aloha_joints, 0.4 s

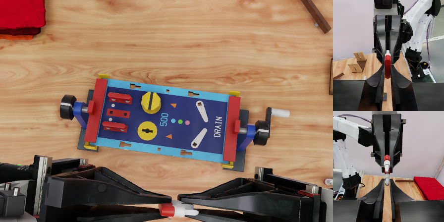R joints 41 53 34 48 -44 10, 142 -25 384, 2 93 37, 98 -10 19, 8. L joints -38 57 54 18 58 -1, 142 11 402, -12 -98 13, -98 10 -18, 8. Camera 148 -1 755, 24 0 -97, 0 -100 0
[-0.665, 0.991, 0.942, 0.308, 1.016, -0.019, 0.09, 0.716, 0.919, 0.600, 0.835, -0.759, 0.174, 0.09]

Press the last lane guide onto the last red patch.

[-0.665, 0.992, 0.942, 0.307, 1.016, -0.019, 0.00, 0.706, 0.914, 0.590, 0.846, -0.768, 0.181, 0.26]
